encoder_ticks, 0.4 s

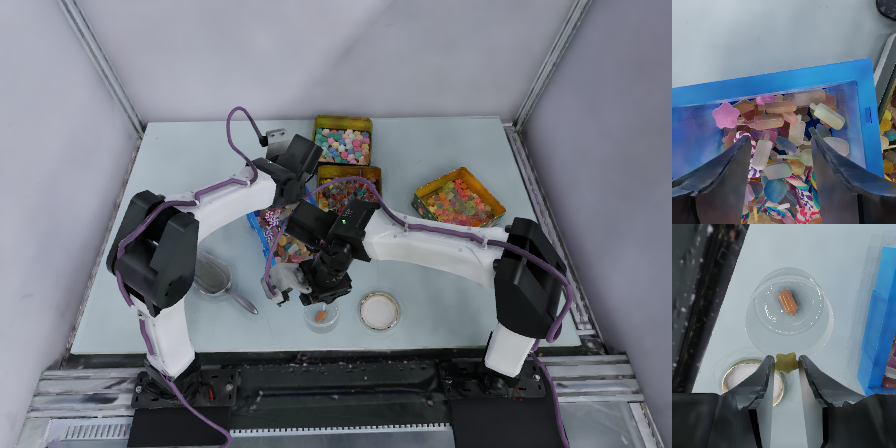R joints 61 102 81 -55 -20 -52, 151 26 119, -19 36 -91, 90 43 -2, 18. L joints -34 109 79 -30 -36 -40, 408 125 112, 67 24 -70, 29 -96 -5, 42. Camera -142 16 859, 53 -2 -85, -3 -100 1
2745,3210,2967,1422,1822,1455,18,1662,3284,2948,1707,1640,1597,42

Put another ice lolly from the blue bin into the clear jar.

2765,3223,2963,1441,1848,1469,0,1663,3284,2952,1710,1623,1586,43
